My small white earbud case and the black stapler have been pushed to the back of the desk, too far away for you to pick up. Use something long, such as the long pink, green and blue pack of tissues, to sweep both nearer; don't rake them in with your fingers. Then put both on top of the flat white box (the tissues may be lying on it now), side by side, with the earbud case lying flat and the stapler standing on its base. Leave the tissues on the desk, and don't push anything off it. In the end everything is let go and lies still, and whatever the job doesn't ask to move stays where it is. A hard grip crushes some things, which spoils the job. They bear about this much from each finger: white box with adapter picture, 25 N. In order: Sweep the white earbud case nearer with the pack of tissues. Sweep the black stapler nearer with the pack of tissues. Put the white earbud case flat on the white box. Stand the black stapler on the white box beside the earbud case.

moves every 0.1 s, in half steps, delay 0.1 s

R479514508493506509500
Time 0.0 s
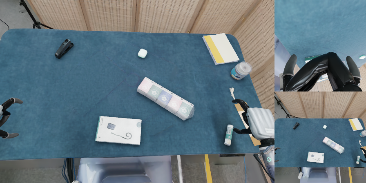C565 R609648294458584534489458590098e622572218 L407649289557579521501474597101e388563219

R458530517486512518500
R444536524485512524500
R446536524485514526500
R446536524487516526500
R444538522487516526500
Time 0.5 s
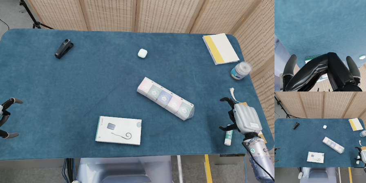C565 R599655298448580530505468595098e621575222 L407649289557579521501474597101e388563219

R442538523489516527500
R446534522491516527500
R465522514494510517500
R471518511496510515500
R471518513496512517500
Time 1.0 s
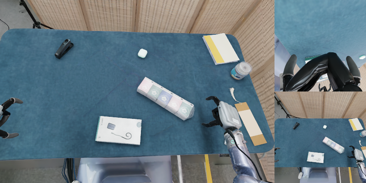C565 R588663303438572530521478595098e618583226 L407649289557579521501474597101e388563219

R469516513496510519500
R481510508497506512500
R485510506497508512500
R487508508498512516500
R485508508498512516500
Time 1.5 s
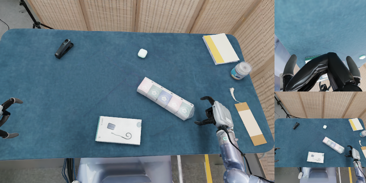C565 R582666305431564534533486593098e616588228 L407649289557579521501474597101e388563219

R489506505497508512500
R489506505498512516500
R489506505499516524500
R490504503498512518500
R496504500498514518500
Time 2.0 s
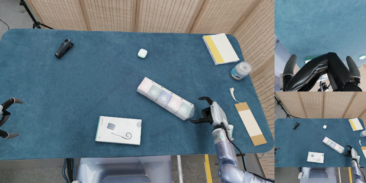C565 R580668306426553541545493589098e615592228 L407649289557579521501474597101e388563219

R494504503499520526500
R496504500500514516500
R498502500498504504500
hold
hold
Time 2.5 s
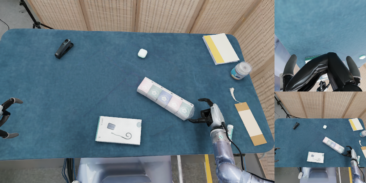C565 R579669306424544548554500584098e614594227 L407649289557579521501474597101e388563219

hold
hold
R491520505
R483540510
R477548509
R477544509
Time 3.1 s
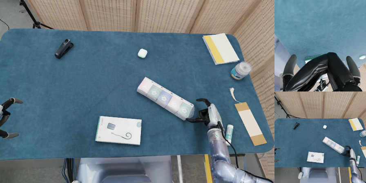C565 R578673308425545549554500584098e612598228 L407649289557579521501474597101e388563219

R481534506
R482528504
R490516501500500500460
R494506499500500500460
R498502498500500500460
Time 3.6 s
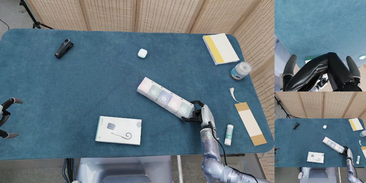C565 R575680309425544548554500584076e607603229 L407649289557579521501474597101e388563219

R498502498500498500460
R498502498500498500460
R498500498500500500460
R500486500
R500474500
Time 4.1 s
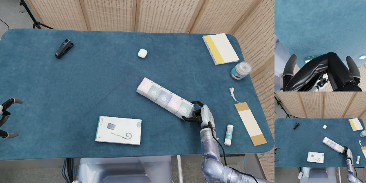C565 R574680309424545548554500584066e608603229 L407649289557579521501474597101e388563219

R504456504
R507446505
R507464505
R504486504
R500496502
